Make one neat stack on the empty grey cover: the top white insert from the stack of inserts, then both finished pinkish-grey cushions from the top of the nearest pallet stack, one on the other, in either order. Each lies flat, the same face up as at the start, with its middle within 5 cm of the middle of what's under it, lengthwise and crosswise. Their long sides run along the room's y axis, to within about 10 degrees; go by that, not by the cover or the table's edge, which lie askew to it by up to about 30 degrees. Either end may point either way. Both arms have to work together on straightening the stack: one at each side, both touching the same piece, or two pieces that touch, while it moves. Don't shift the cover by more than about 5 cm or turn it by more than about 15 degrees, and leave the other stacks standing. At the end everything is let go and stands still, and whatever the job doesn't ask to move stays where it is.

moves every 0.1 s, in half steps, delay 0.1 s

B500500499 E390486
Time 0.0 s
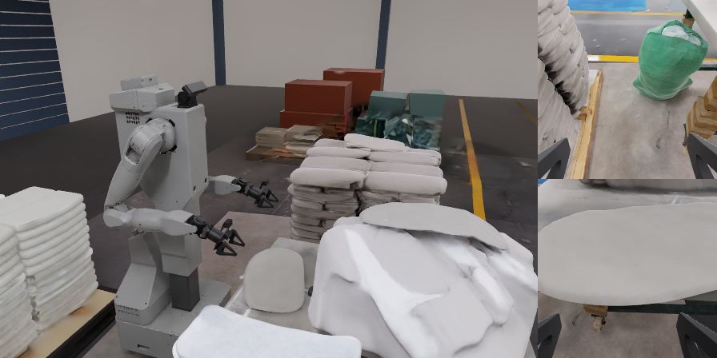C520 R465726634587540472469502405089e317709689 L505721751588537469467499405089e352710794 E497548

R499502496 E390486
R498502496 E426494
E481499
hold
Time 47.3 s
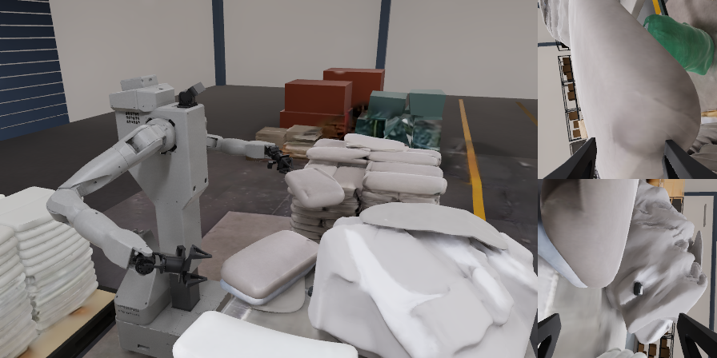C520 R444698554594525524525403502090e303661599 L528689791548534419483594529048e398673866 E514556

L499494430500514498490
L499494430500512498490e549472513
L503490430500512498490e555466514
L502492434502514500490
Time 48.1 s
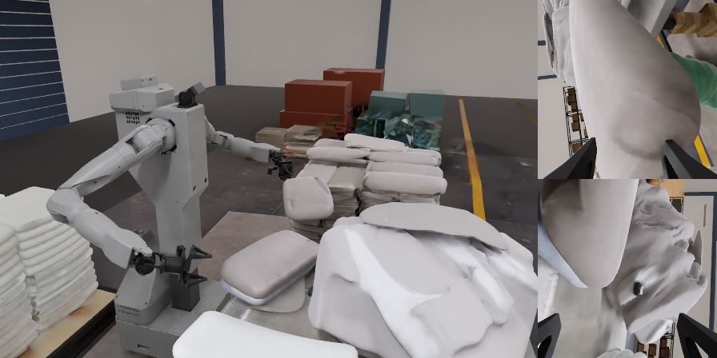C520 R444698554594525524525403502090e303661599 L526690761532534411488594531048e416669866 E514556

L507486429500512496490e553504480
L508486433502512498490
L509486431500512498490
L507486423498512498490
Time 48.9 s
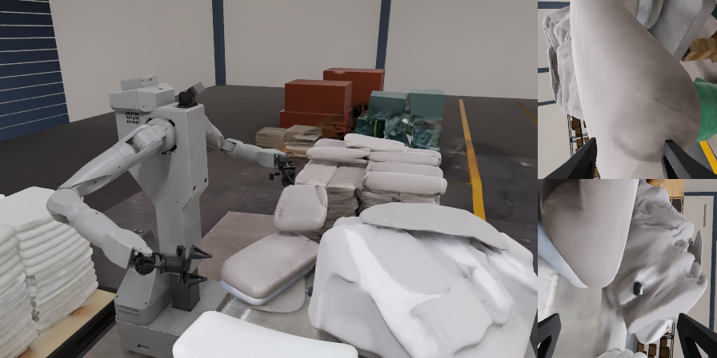C520 R444698554594525524525403502090e303661599 L526689734519534408493594533047e433678853 E514556

L501492428498512498490e545518455
L505490427500512498490
L505490429500512498490
L499494424498514498490
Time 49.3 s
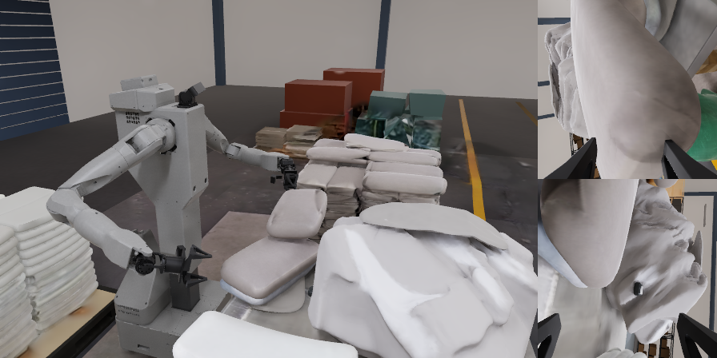C520 R444698554594525524525403502090e303661599 L527689720511534407496594534047e441683844 E514556

L497500424498514500490
L499502428498512500490e541512449
L497502426498514500490e543506449
L499498426500514498490
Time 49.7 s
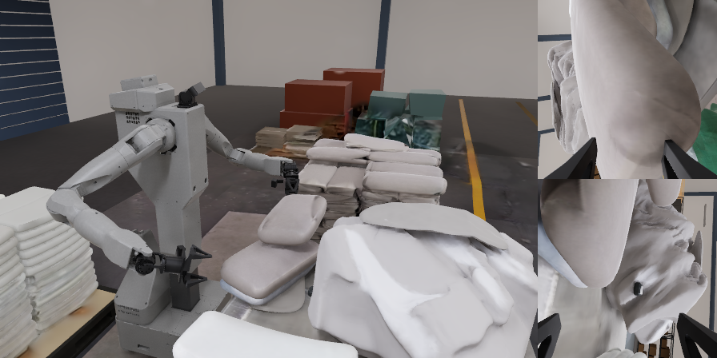C520 R444698554594525524525403502090e303661599 L525690705502533406499594533047e448687833 E514556

L503496428500512498490
L495502424498514498490
L491508422498516500490e542500443
L493510426500516500490e545492449
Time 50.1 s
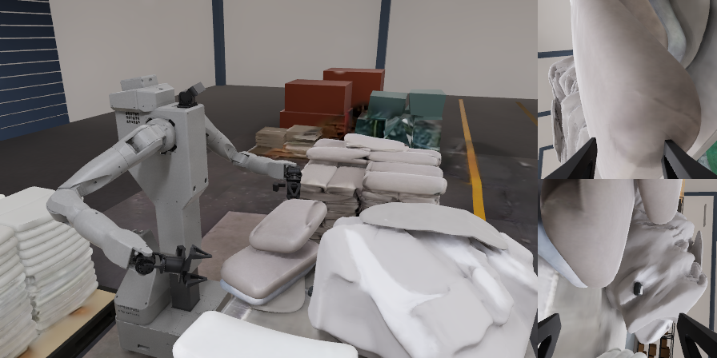C520 R444698554594525524525403502090e303661599 L525691692494533406503595533047e455689822 E514556

L497502430500516498490
L501498430498514498490
L495504428498514500490
L489504451498512502490e532480472
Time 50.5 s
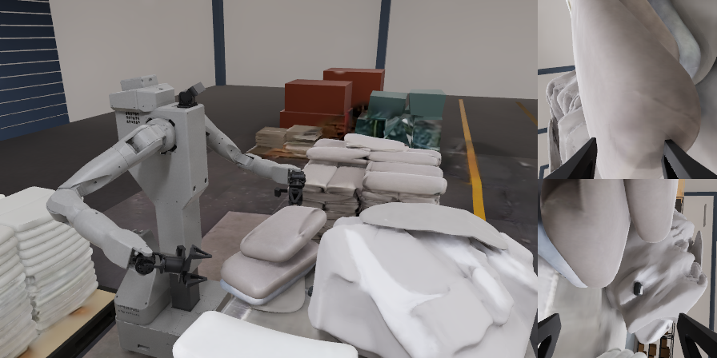C520 R444698554594525524525403502090e303661599 L525693679485533407506594533047e462688812 E514556

L489506461498510502490e533474486
L502500474500508498490
L514498477500504498490
L500502472500506500490e525480484
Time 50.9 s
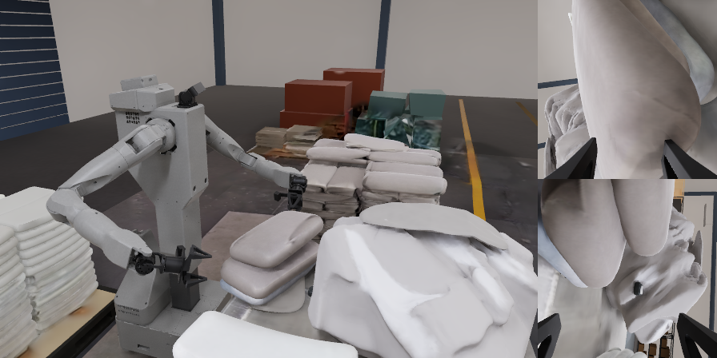C520 R444698554594525524525403502090e303661599 L524695671479533408508594532047e467686806 E514556

L484504471498508500490e525476490
L495502480500506500490
L507496489
L507498487500502500490e522476495
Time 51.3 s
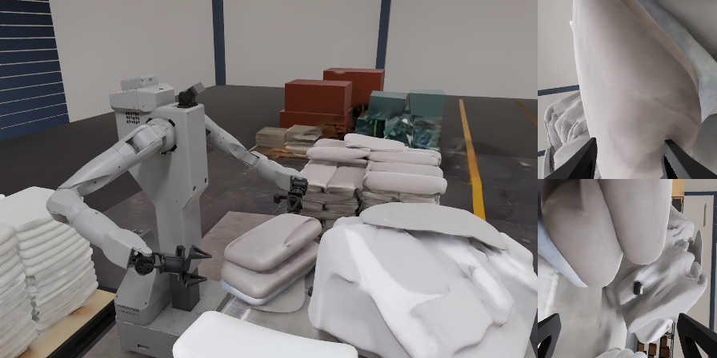C520 R444698554594525524525403502090e303661599 L522697666475532409509595531047e471683804 E514556

L493502482500506500490e524472494
L497498486
L510492495
L504494498
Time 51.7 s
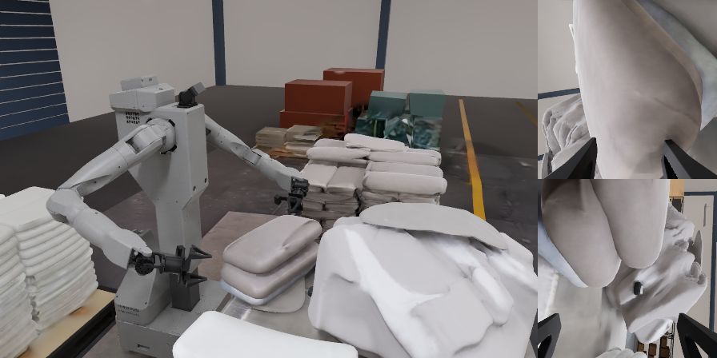C520 R444698554594525524525403502090e303661599 L522697664473533409510595531047e474679803 E514556

L496502496e504494500
L494502496
hold
hold
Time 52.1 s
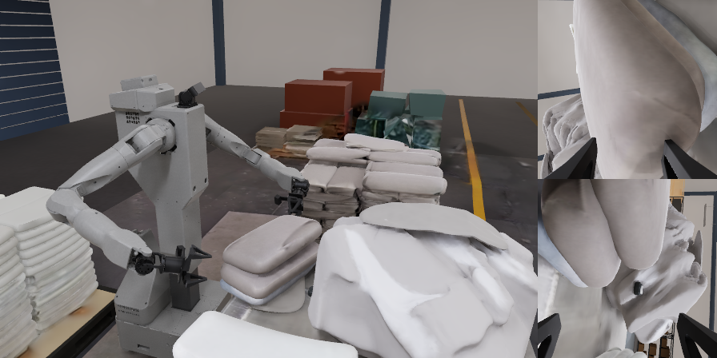C520 R444698554594525524525403502090e303661599 L521697663473532409510595531047e475679803 E514556

hold
L498506500
L498506500
hold
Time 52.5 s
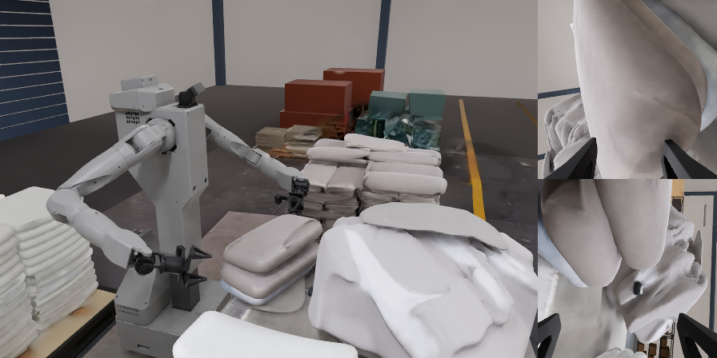C520 R444698554594525524525403502090e303661599 L522697663473532409510595531047e475679803 E514556

hold
hold
L507506514500502500490
L514512527502504500490
L516518531502506500490e515474517
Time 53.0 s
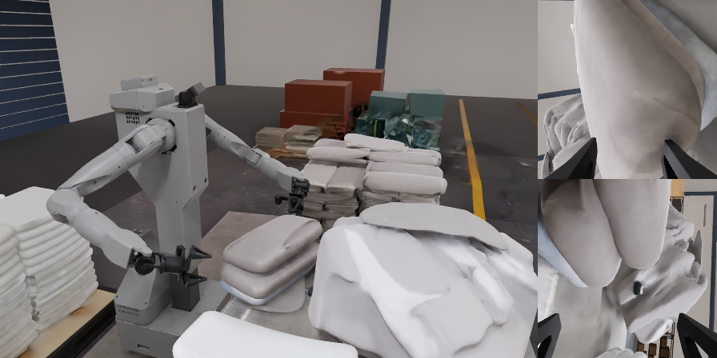C520 R444698554594525524525403502090e303661599 L522697664472532410510595530047e475678803 E514556

L520520531e517468519
L517516521
L513514509
L502508502502500500514e514480503
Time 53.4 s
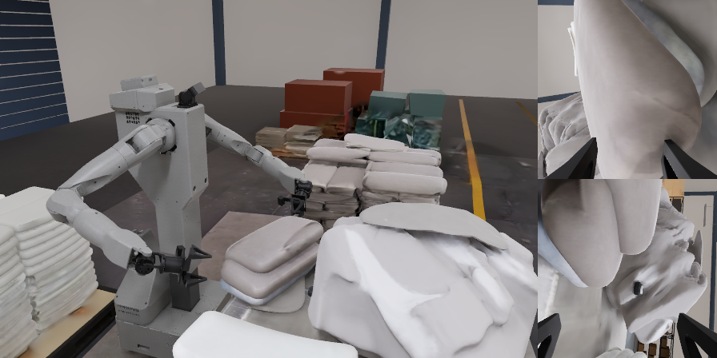C520 R444698554594525524525403502090e303661599 L525701669471533410510595531047e477674806 E514556

L494496496502502502512e520468507
L502482502502502498526
L515482511504500494518
L514492523504498498522
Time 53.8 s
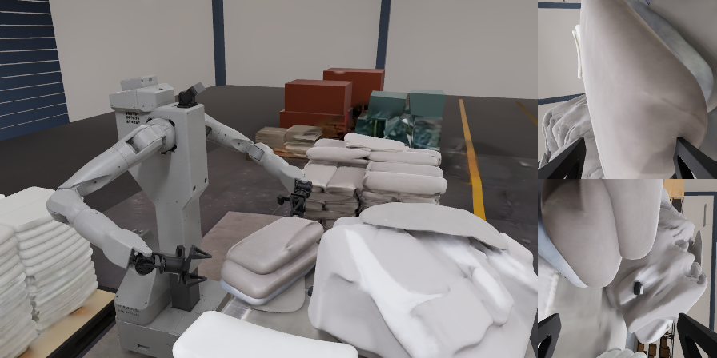C520 R444698554594525524525403502090e303661599 L524698668469531410510595529069e480671806 E514556

L508502530506498498513e512466527
L508506530506500498507e514462527
L514504527506500496500
L517494521
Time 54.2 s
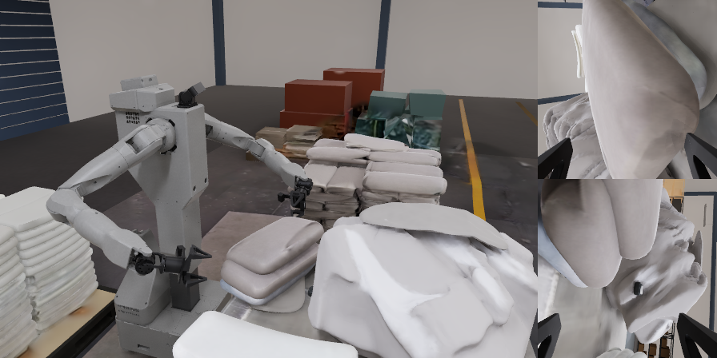C520 R444698554594525524525403502090e303661599 L525697672469531410509595530085e481666810 E514556

L507506520
L503512520e509472515
L503514522e511468517
L509508521506500496500
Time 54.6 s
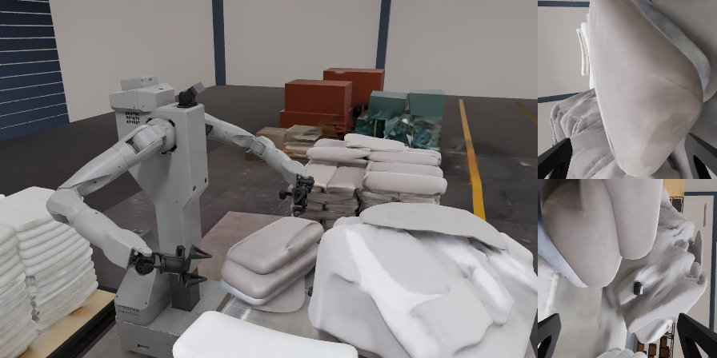C520 R444698554594525524525403502090e303661599 L526696675469531410509595529086e482663812 E514556

L517494513
L507506508
L498516504
L498518504
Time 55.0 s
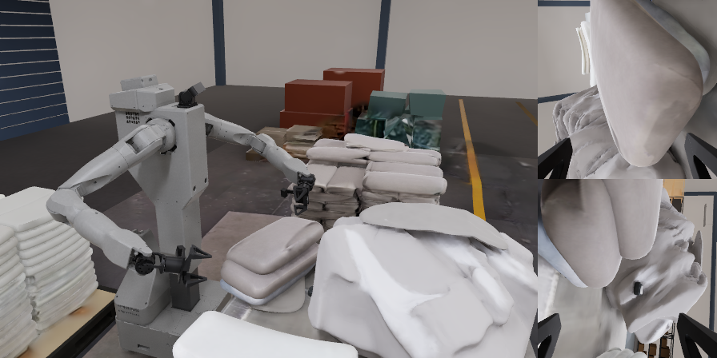C520 R444698554594525524525403502090e303661599 L528693676470530410510595529086e483660814 E514556

L498518506
L496518504
L498514504
L498510504
hold
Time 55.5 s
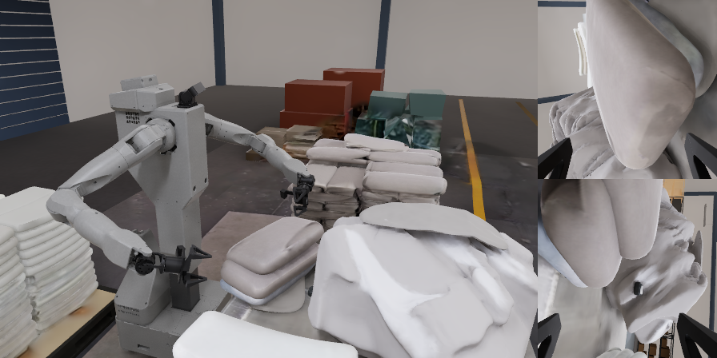C520 R444698554594525524525403502090e303661599 L527695676470532410510595530086e483660814 E514556

hold
hold
R525506510500498502480 L522506497500496500463
R550512523500498502480 L541512491500494500463
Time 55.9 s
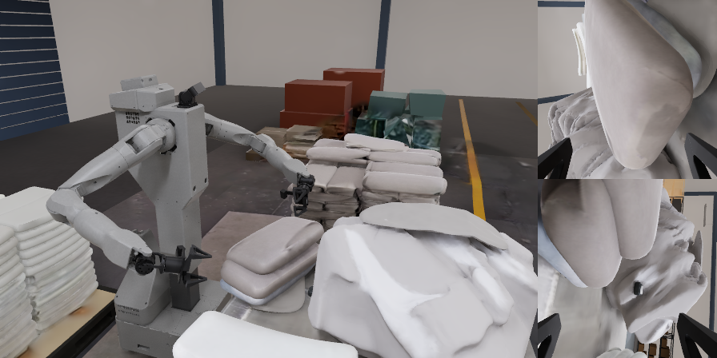C520 R445698554594525524526403502085e304661599 L528696677470532410510595530079e483660813 E514556

R566512530498496500468 L551518484498486502460
R570498527498496498479 L542518475494480504479e506502477
R570496525498496498469 L538520473492474505476e503506484
R570500523498496498480 L539528477494474504483
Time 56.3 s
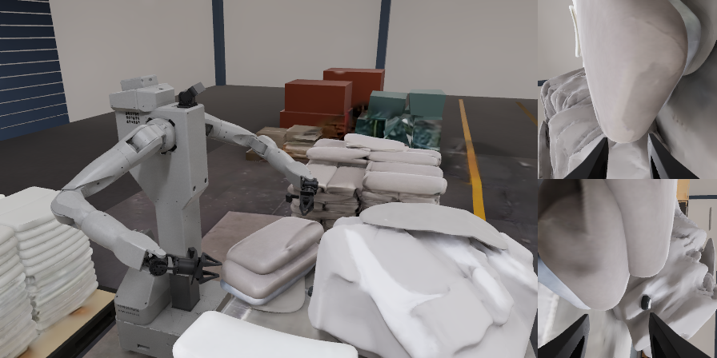C520 R455704561592528526528404503041e310661595 L538700675481531407506595530026e484662810 E514556

R566500525498496498472 L534520476494476504479
R566496522498496496483 L520520473494480504488
R558492526500498496487e541496477 L498512466496488502500
R554490528e535498484 L479504461
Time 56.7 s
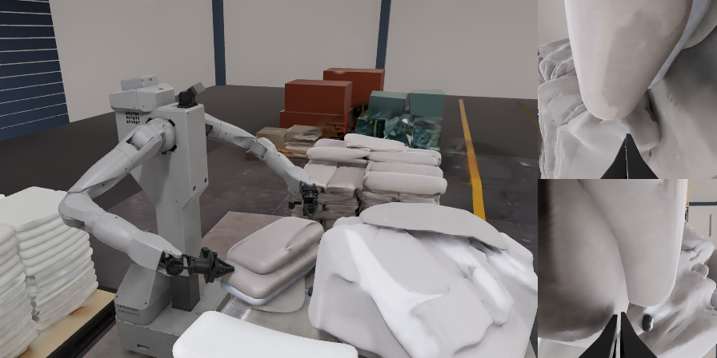C520 R467707567592528529528404503002e318662590 L544705671496528404499596528000e483665808 E514556

R546486533 L473496460
R541486539 L473494460
R533488536 L480494467
R524494528 L484494475
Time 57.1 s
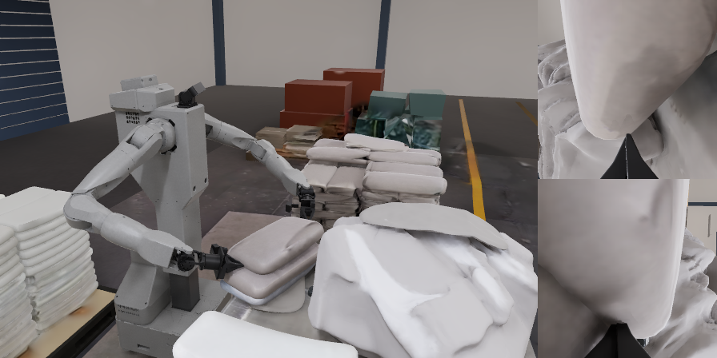C520 R475706573592527529527404504000e323662588 L541706665496528404499596528000e483666805 E514556

R518496523 L489496481
R517494519 L487496481
R505496508 L487496479
R492496499 L484498475498504502500
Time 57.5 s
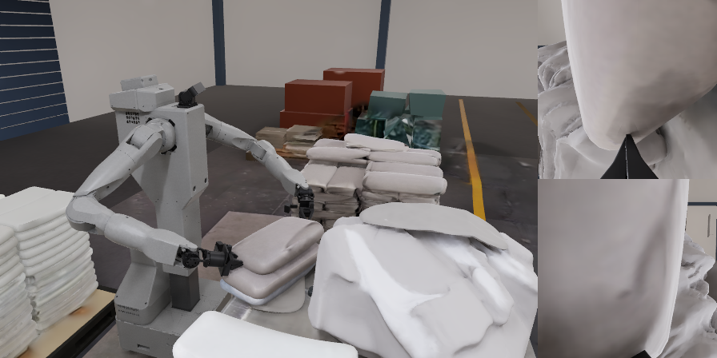C520 R478706577592527528527404504000e325664589 L540705663497528404499596528000e483667804 E514556

R484500497500502500500 L482496471498506502500
R482500497 L482496471498506502500
R482500499500502500500 L480494473498506502500
R482500497500504500500 L480496473498506502500
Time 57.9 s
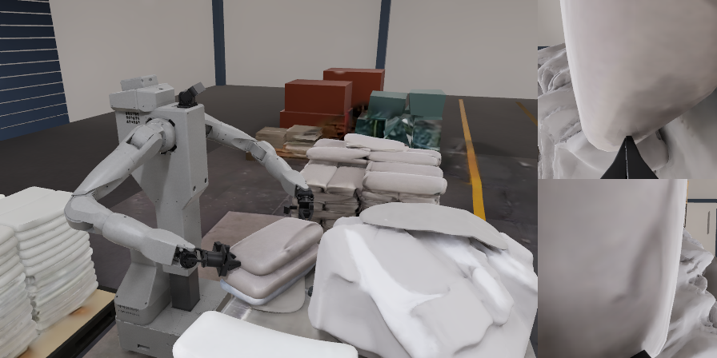C520 R475705575593527527527404504000e323664589 L538706660496528404499596528000e483667802 E514556

R482502497e483502509 L480494471498506500500
R482502497 L484494473
R490500501 L487492479
R490502503502502500500 L489492481498504500500
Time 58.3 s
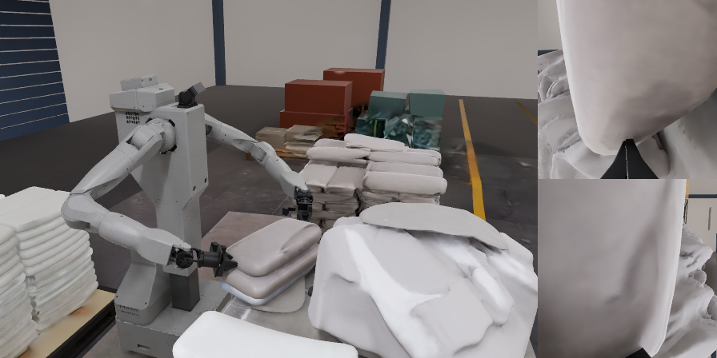C520 R472705574593527524527404504000e320663590 L536706657494528404499596528000e483668799 E514556

R488500501 L489492481
R488500501 L489492479498506500500
R488502499500502500500 L487492479498506502500
R488502497 L486490477
